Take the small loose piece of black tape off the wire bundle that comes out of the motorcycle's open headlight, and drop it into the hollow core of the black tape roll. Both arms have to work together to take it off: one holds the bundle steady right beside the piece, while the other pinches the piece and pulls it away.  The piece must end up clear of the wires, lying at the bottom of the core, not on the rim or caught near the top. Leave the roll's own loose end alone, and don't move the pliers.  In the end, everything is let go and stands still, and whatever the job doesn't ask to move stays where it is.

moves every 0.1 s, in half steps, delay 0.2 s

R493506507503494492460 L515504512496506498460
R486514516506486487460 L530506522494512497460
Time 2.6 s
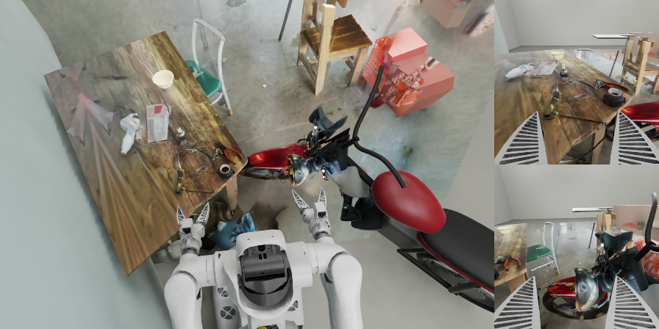C562 R562798380490534593599503510119e561750217 L434804363490537592599500511119e451748202

R474522529509474475460 L553508541491520495460
R467528538512468467460 L570512553487526494460
R463532542514464466463 L575510560487528494460
R462532544514464466486 L575510562489528493480
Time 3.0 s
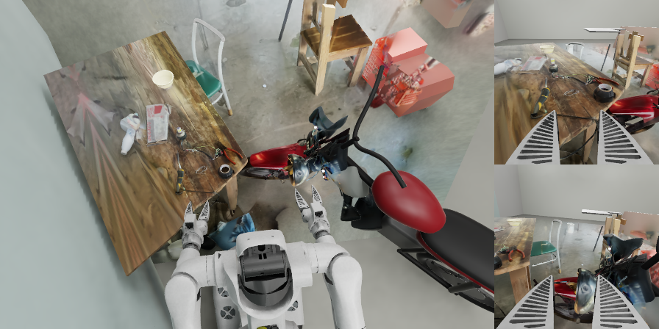C562 R560801382484533593598493519067e565754218 L440806366498542591600498504067e448754204

R462532544514464466500 L575512564489530493500
R462532544516464466500 L573514563489530495500
R464534544516464466500 L569518563487528494500
R465536542514466466500 L571520563487528494500
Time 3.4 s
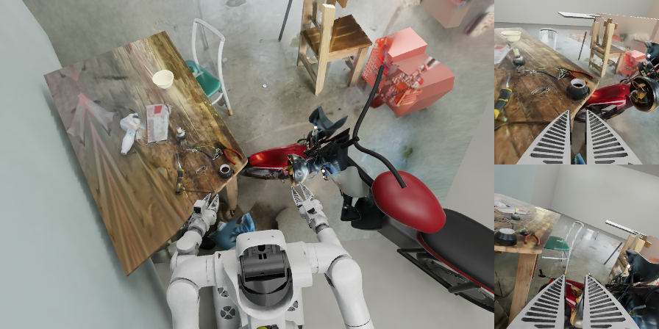C562 R553809389469531590586468540029e579766228 L456810377518551584598491484024e436776223

R464536544515466464500 L569522565487528494500
R462538544514464466500 L567526563487528494500
R461540541514464466500 L563530562486526496500
R463540542514464466500 L552534565486526498500
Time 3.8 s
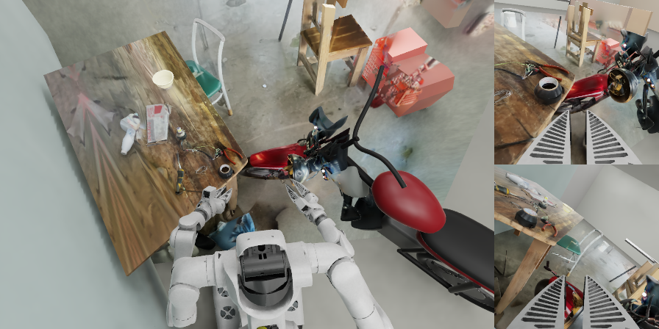C562 R545819398454532583560442555029e593775243 L474816389541558571591481463024e424789256

R463540542514464466500 L548536568488526499500
R464542544515464464500 L556532567488526497500
R464542544515464464500 L560532566489526495500
R468540546516464466500 L558532570489526495500e467440635
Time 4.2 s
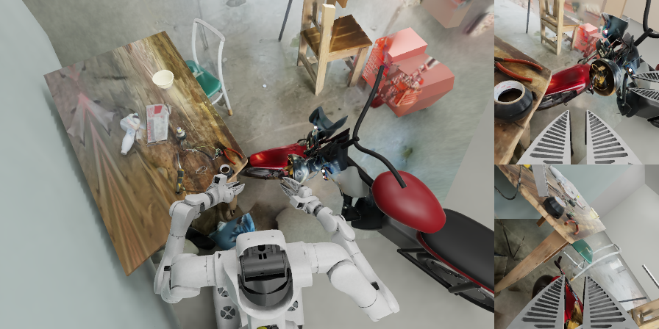C562 R539827404444537574533428561029e602780257 L487824397554563557583474450024e411786279

R472536545514468467500 L548530568489522495500e474434628
R474532543514472471500 L534524571492518497500
R479524538511476477500 L533518560494516497500
R486520533510480481500 L526512554496512498500
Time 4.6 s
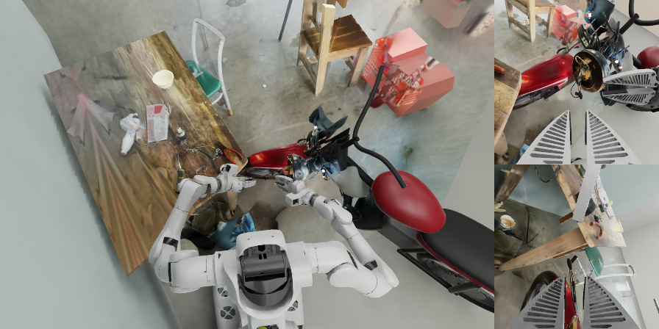C562 R531839411437546562497418557029e608782278 L503834407567565535569463437024e407776307

R491512525508486485500 L521504539498508498500
R492506517505492491500 L515502528498506498500
R495500509502496496500 L508498517e501482522
L501496512
